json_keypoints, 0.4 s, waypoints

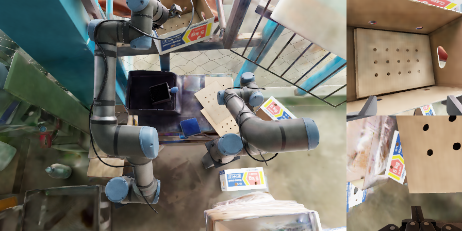R 120 -528 645, -52 -2 -86, 85 4 -52, 0. L 580 -203 1138, 26 -49 -84, -7 -87 49, 87. Camera -101 50 2031, 28 -11 -95, -36 -93 0
{"right": {"points": [181.8, -525.7, 747.7, 111.2, -528.0, 650.2, 128.3, -527.2, 639.9]}, "left": {"points": [549.6, -144.3, 1238.4, 576.5, -249.2, 1164.0, 584.1, -156.2, 1112.2]}}

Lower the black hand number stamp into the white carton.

{"right": {"points": [177.8, -528.7, 746.3, 105.6, -531.2, 650.0, 122.5, -530.5, 639.3]}, "left": {"points": [549.5, -144.2, 1238.5, 576.3, -249.3, 1164.3, 584.0, -155.9, 1112.3]}}
